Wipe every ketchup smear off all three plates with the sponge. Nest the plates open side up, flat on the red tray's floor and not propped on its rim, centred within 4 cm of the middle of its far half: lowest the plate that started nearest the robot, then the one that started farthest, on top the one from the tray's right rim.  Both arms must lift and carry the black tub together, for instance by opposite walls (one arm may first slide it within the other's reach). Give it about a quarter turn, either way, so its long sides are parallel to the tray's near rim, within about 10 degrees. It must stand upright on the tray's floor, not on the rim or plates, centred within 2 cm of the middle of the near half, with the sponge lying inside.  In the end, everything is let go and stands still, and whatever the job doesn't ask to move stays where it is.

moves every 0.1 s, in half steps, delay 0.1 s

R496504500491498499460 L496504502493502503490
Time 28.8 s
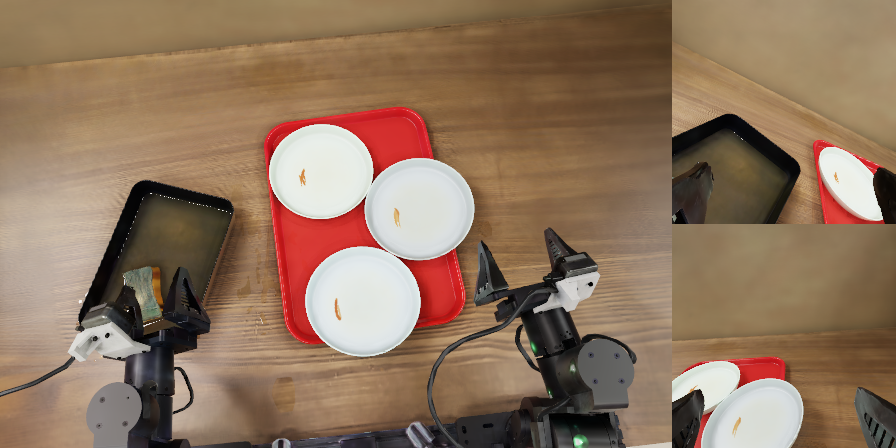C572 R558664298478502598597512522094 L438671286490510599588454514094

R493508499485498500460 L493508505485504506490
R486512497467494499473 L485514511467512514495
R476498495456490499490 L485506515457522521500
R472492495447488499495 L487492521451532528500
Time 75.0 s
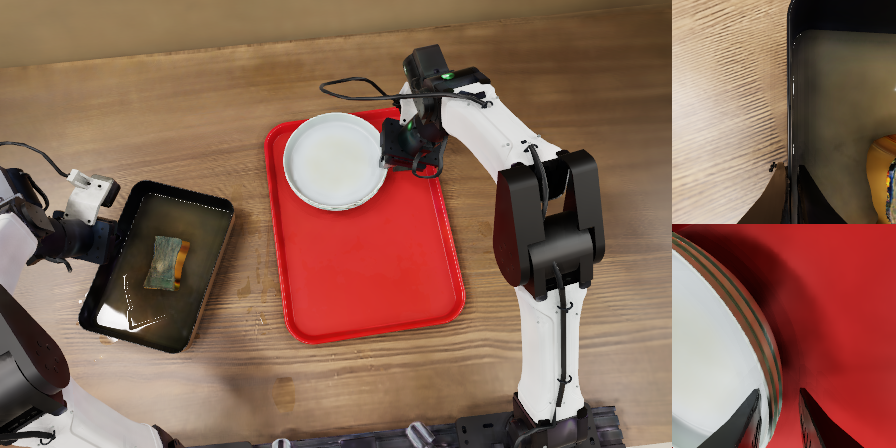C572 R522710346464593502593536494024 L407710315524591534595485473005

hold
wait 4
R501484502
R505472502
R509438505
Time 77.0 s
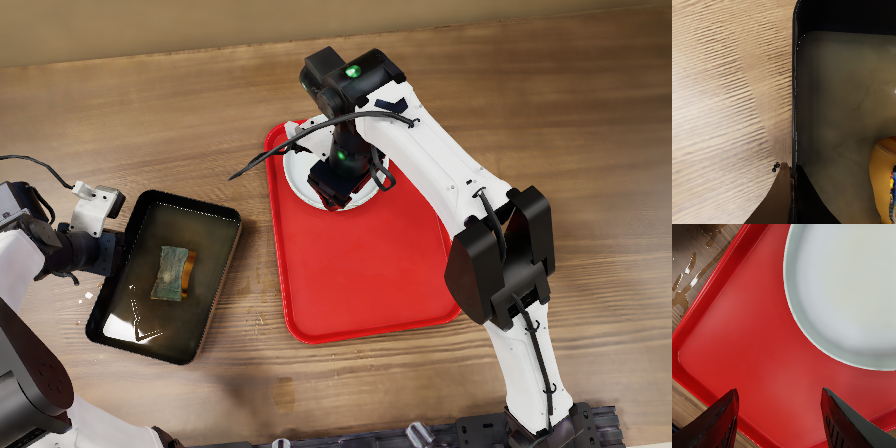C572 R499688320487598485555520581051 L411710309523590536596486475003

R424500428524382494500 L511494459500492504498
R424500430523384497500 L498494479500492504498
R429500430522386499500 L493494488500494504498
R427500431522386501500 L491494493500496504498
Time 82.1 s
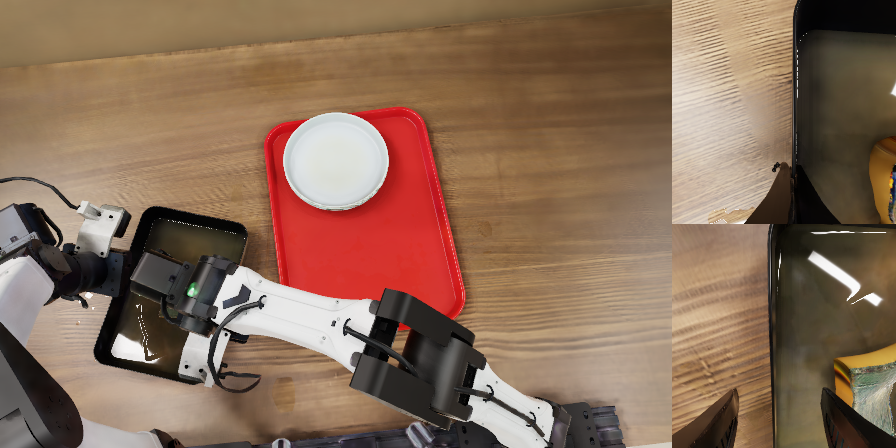C572 R454707278482598504404482521051 L414709302520591536597487479003

R504524498498502494493
R502512499499502498486
R498500501500500500486
R498498501500500500486
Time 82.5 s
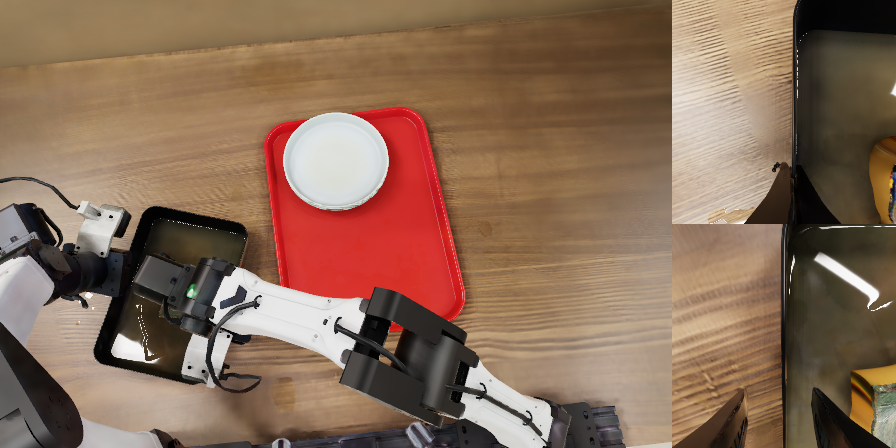C572 R454710277485599502404485522037 L414709302520591536597487479003

R498498501500500500486
R498498501501500502486
R496498502501500502487
R498498501500500500490
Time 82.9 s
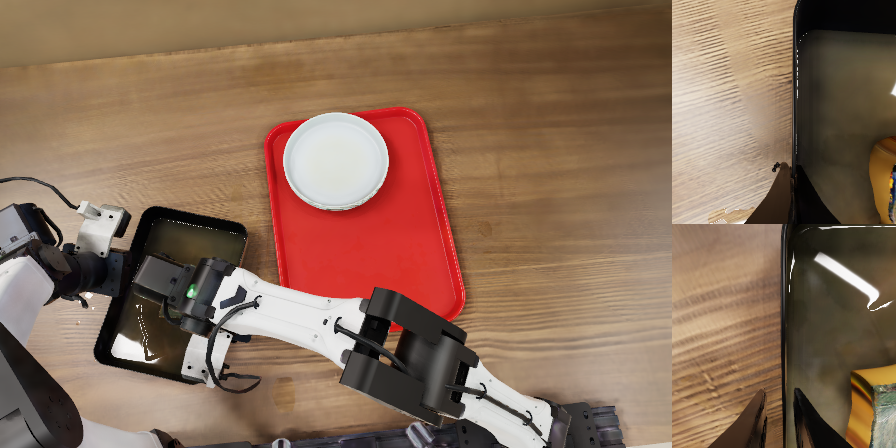C572 R454710277485599502404485522015 L414709302520591536597487479003

R498498501500500500492
R498498501501500502495
hold
hold
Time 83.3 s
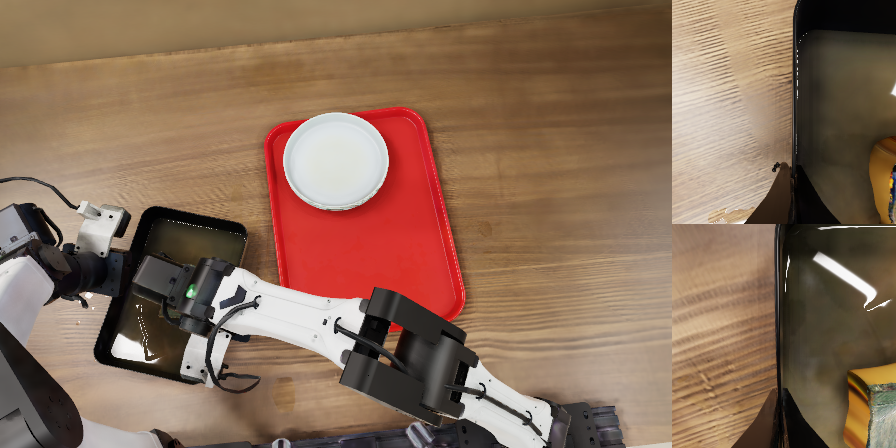C572 R454710277484599503404484522003 L414709302520591536597487479003

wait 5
R502490499 L500490500499500498498
R502480499 L501480502499500494498
R504452498 L503454501499502494498
R503424501 L505428507502502495498
R516410502504510498498 L526412519507510495498
R525404502505520502498 L545400533512518497498
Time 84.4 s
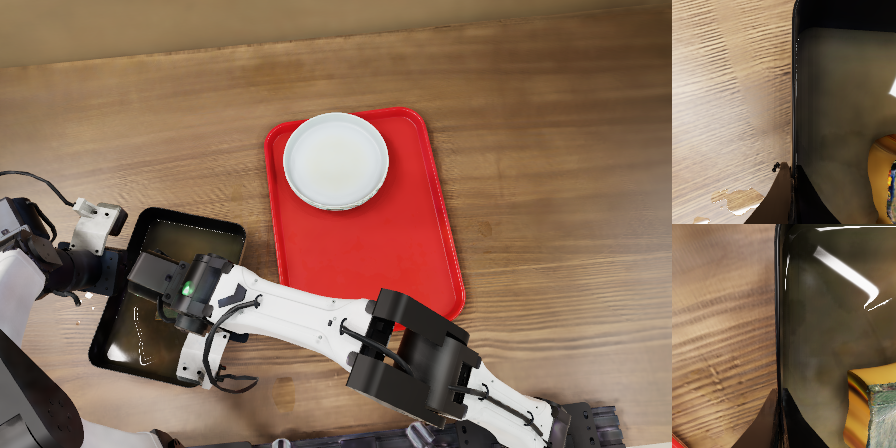C572 R454705276484599500404485522003 L414704300522593531596484479003

R545422498507536501498 L582418545512534497498
R561440496506546499498 L612436552512544497498
R576458489506556498498 L640456553508554494498
R579466486504562498498 L655464551508558492498
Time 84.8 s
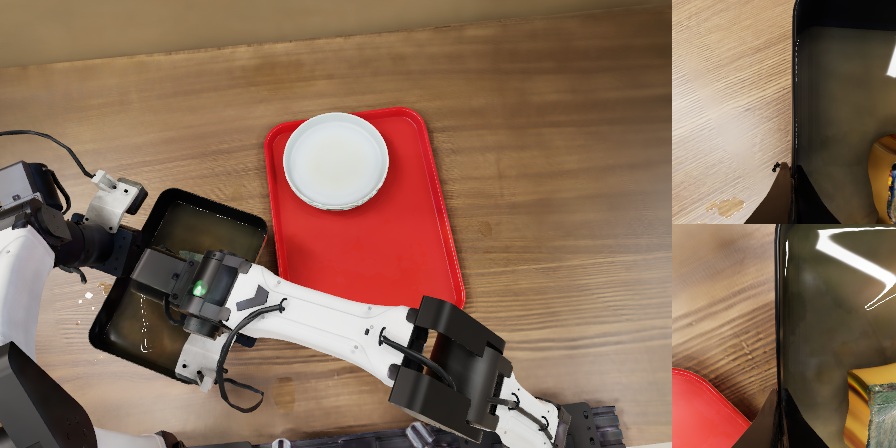C572 R461694275485599504409484538003 L426693306526592528591486462003

R581476487502564499498 L662474548506562493498
R580486488501566497498 L667486544502562490498
R580494490499564498498 L670498536501562491498
R580498494500562500498 L670500532499560492498
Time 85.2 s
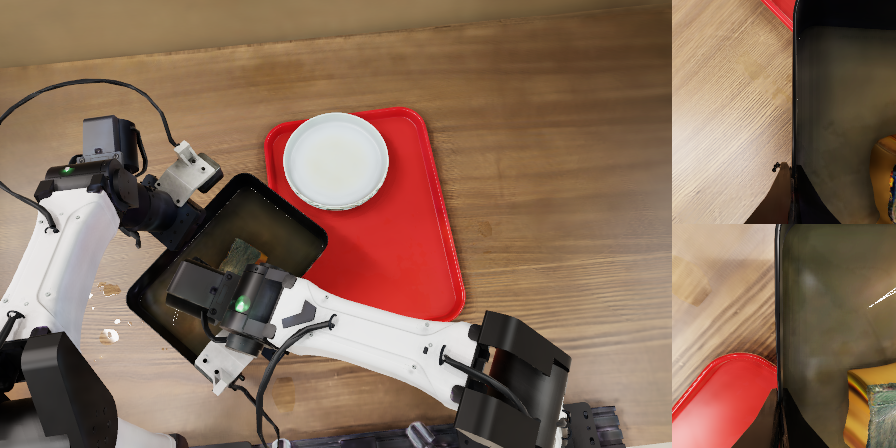C572 R474691273488599511427484566003 L451689314534592520574487434003

R580500498500560500498 L670502525499558492498
R579500501500558500498 L669504524498556490498
R577504506500554500498 L662508518496552491498
R576506509498552501498 L659512515496550491498
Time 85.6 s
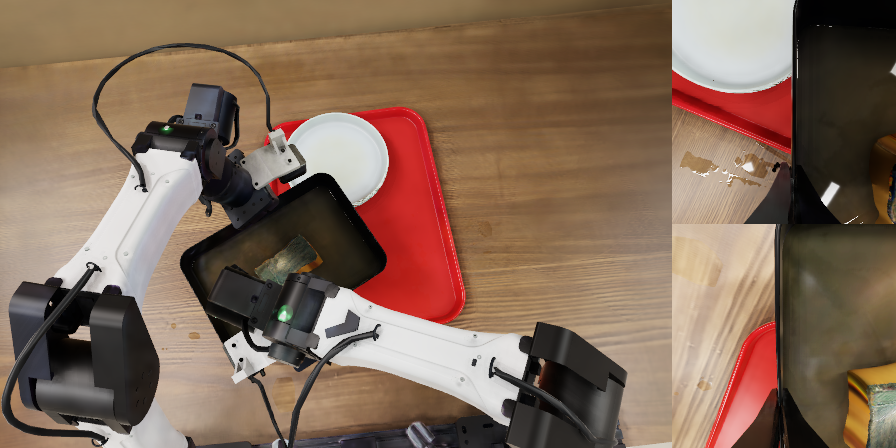C572 R487691273493599515451483586003 L478689320538592508549487414003

R580512509498546501498 L653520511497544493498
R583518510498542501498 L649526508497538493498
R580520509498534501498 L634528504495532493498
R573520508496530502498 L618530502495526493498
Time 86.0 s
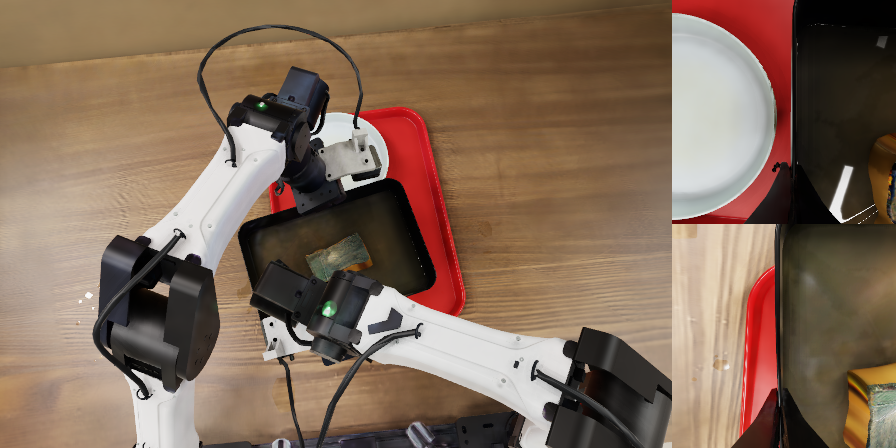C572 R500694276497598517473483595003 L503692323539592499526487404003

R553514506497520503498 L585524501493518494498
R536508502497514503498 L560518498493512494498
R517502499497508503498 L535512496493508494498
R507498497 L519508494493504494498
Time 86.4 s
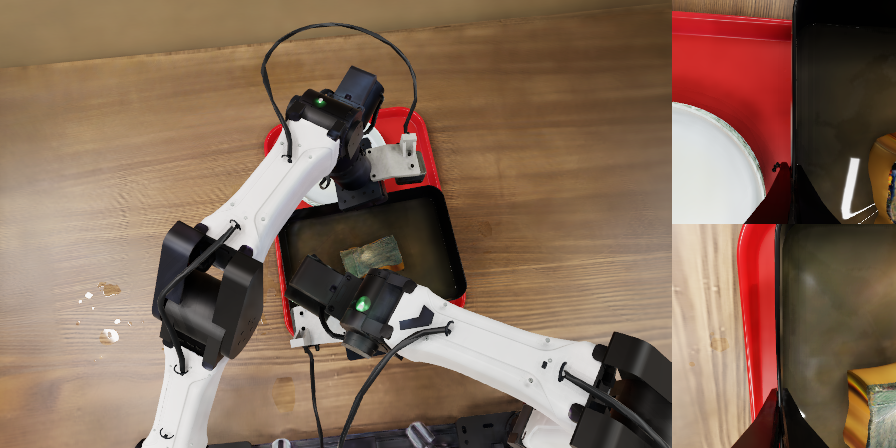C572 R509698277499598517484483597003 L516695323539592494516487402003

R503496497 L513506494493502494498
R503496497 L512506493493502494498
R502496495 L512506493493502494498
R502496495 L512506493493502494498
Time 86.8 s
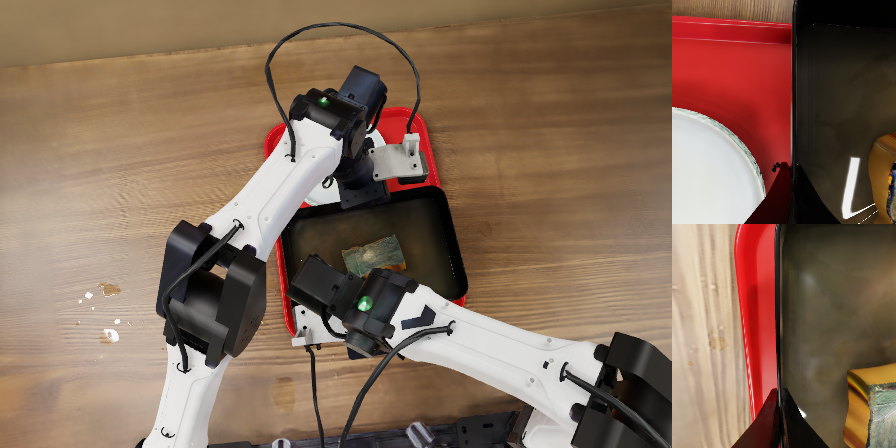C572 R509698277499598518484482597003 L517695324539592494515487402003

R502496495 L512506493495502493498
R500496496 L508504494496500495498
R498494496 L507502495
R497494497 L507502495
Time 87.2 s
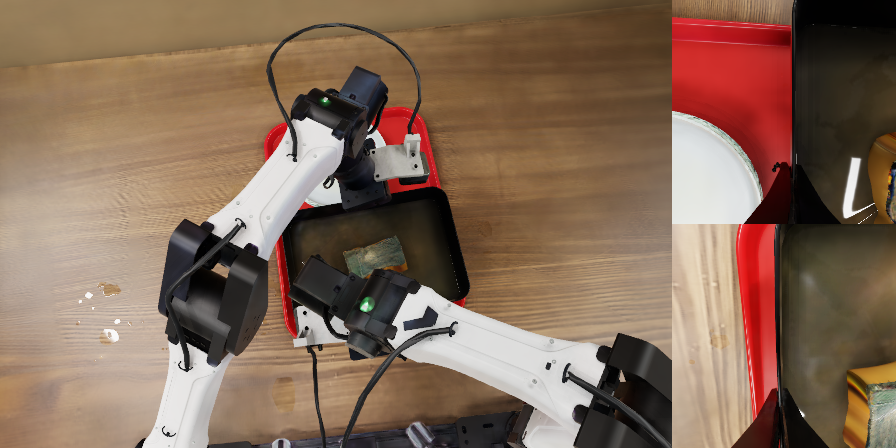C572 R510698277499598517484483597003 L517696323540591492515485402003

R495496498 L505504496
R496496500 L504502498
R496498500
R496498500
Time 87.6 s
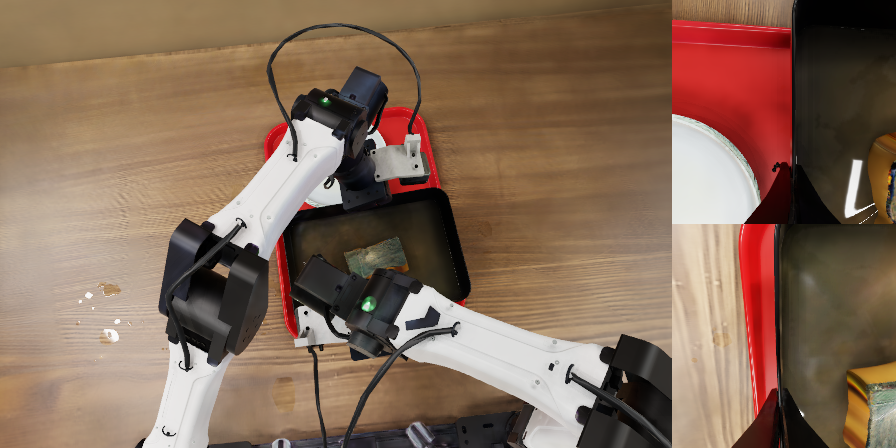C572 R510697276499599517485484597003 L518696323541591492515484402003

R496498500
R496498500
R496498500
R496498500
R496498502
R496498502
R496498502
hold
R496498502
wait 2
R496506500 L499510498
R496514500 L500518496
R497536497 L501538491500502500498
R496554495502502499499 L497554488
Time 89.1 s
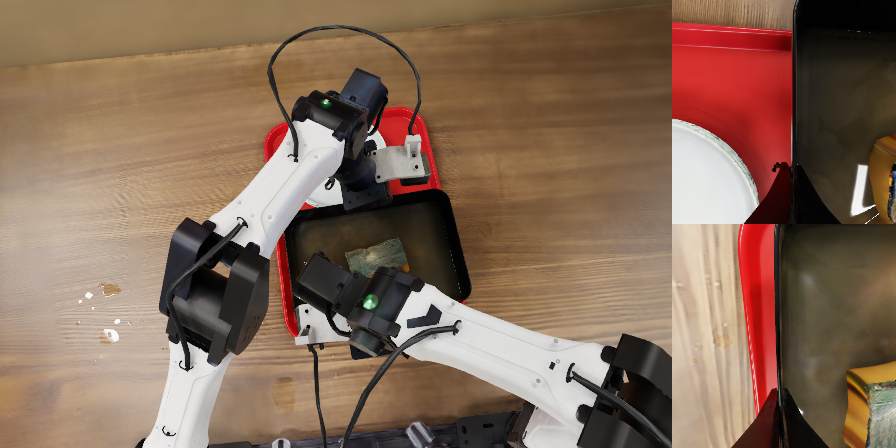C572 R510698276498599516486484598003 L518697323542590492514484402003

R497558497 L493556490
R498556496 L493552490499502503498
R501544497 L494540492
R501534497 L494532492
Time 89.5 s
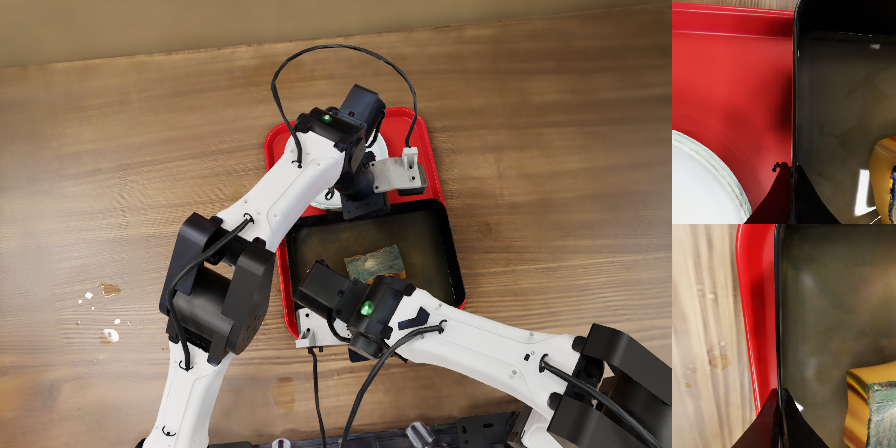C572 R509706276497599515488484598003 L518705322543590492514485402003

R503524497 L496522491
R503520497 L496518491
R504516498 L494516492
R504516498 L496514491
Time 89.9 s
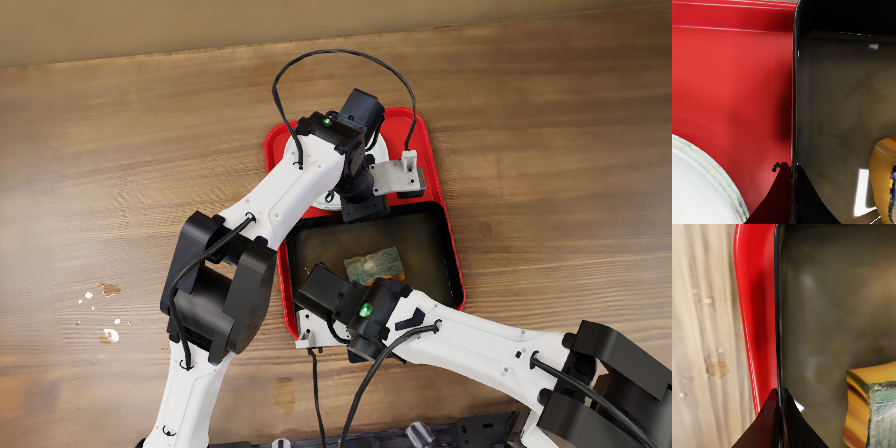C572 R509707276497599516488484598003 L518706322543590492513485402003

R504516498 L494514492
R506514498 L494514492
R506510498 L497510493
R506506499 L498506494
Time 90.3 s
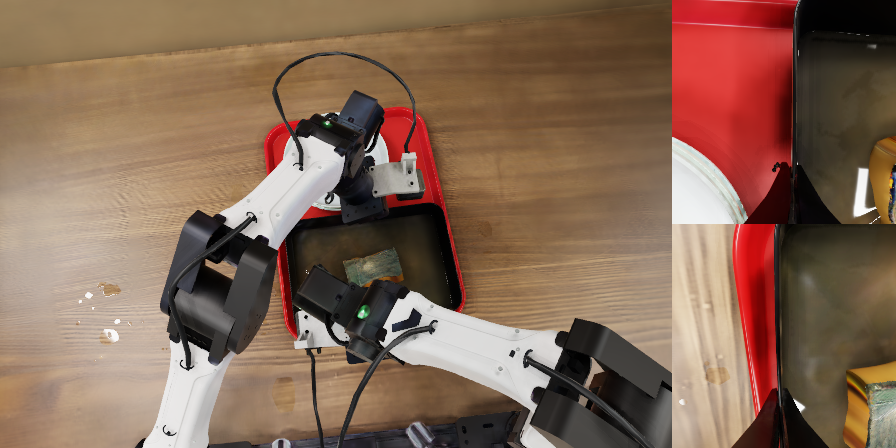C572 R509709276497599516489484598003 L518707322542590492513485402003

R509504501502498495523 L498504494497500503516
R507504501502498495523 L498504496497500503516
R510504502502500495514 L497504497499500503511
R511504506 L493506499501502506500
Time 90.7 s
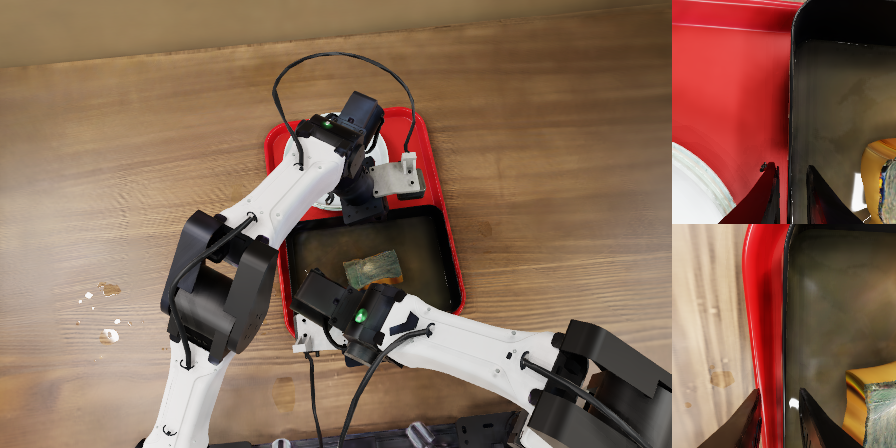C572 R508709275497599516487484598024 L519707322544589491514483402017

R511502506 L493506499502504506500
R509502505 L494506501502504506500
R510488502 L488494503502504506500
R509476501 L485484504502502506500
R503444497 L474454511505502502500
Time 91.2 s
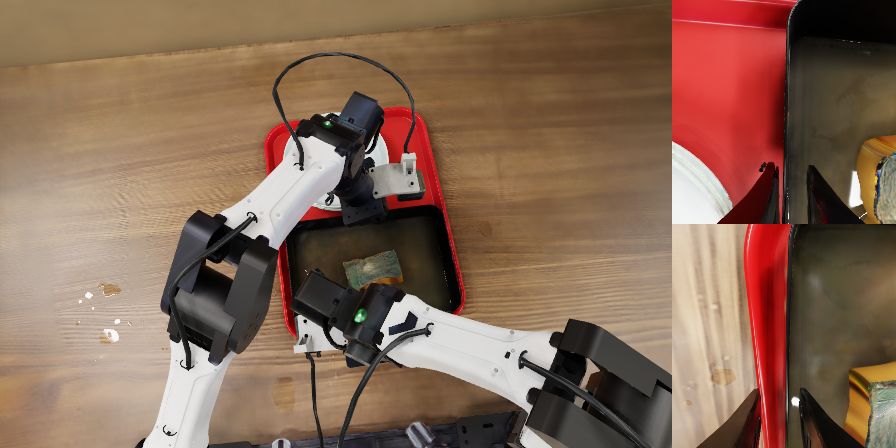C572 R509709274499599515487485598024 L518707321543590490514482403017

R492410497505500507500 L464428518507502501500
R477382501508500514500 L457402521508502499500
R468376503510502518500 L453382529512500497500
R471398504509502516518 L464390528515502494524
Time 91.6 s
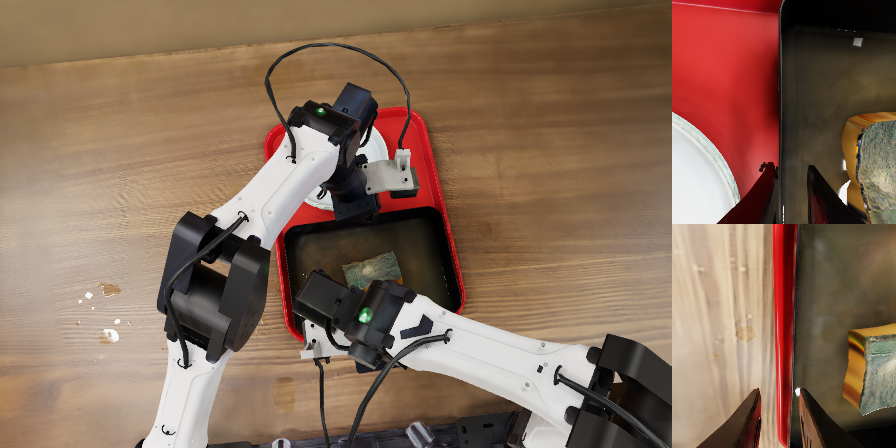C572 R513699271504599513485488598024 L513701320539591485514478404018

R475422502508502514518 L475406528518502492524
R478448505507504512508 L484436520515502494512
R481460506507504510500 L490456513511502495500
R483466507507504510500 L492464512509502496500
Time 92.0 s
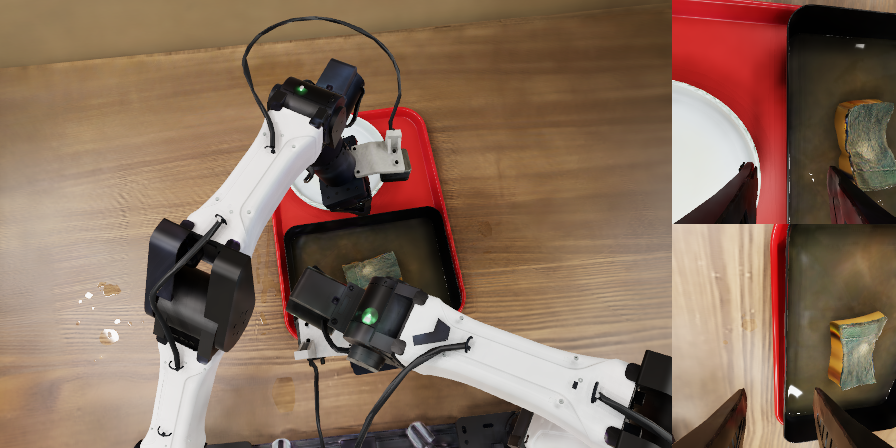C572 R511691271502599513485487598042 L511692322540591487513481403041

R482468508507502510500 L492464512509500496500
R482470510507502510500 L492468512509500496500
R482470510507502510500 L491470510509500496500
R488476507506502508500 L493470509509500496500
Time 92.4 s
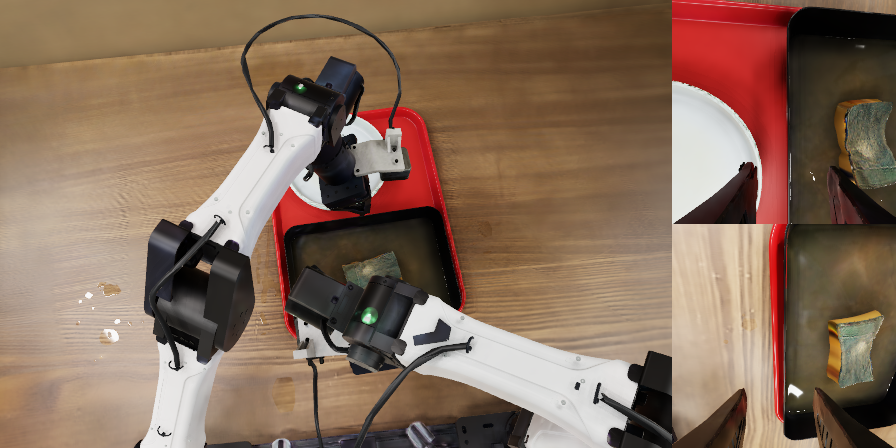C572 R511690271501599514486486598042 L510691322540591488513481403041

R493484503504502505500 L494474507507500497500
R498492501 L496486502
hold
L499506498
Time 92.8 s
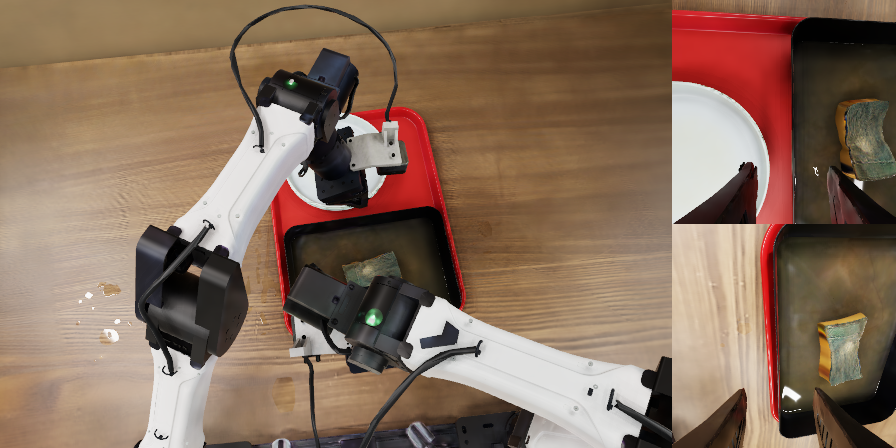C572 R510687272499599516487484598042 L509687323542590491513485402041

L499506498
L499506498
L499506498
L499506498
L499506498
L499506498
L499506498
L499506498
L499506498
L499506498
L499504498
L499504498
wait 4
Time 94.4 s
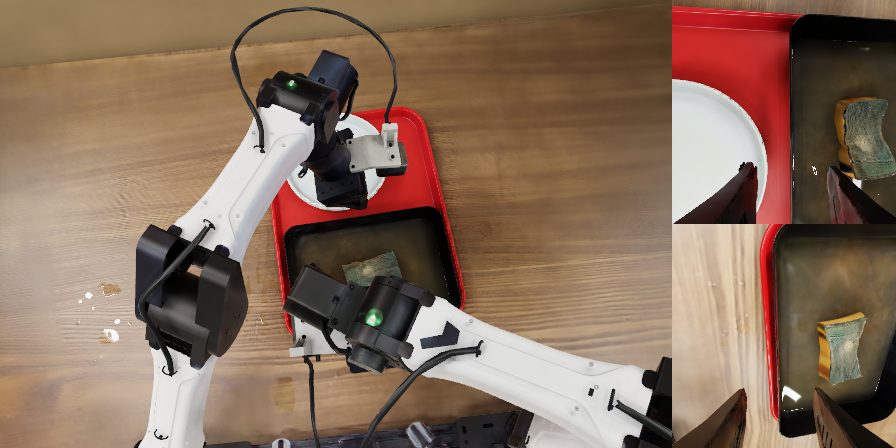C572 R510687272499599516487484598042 L509688323541591491513484402041

hold
hold
hold
hold
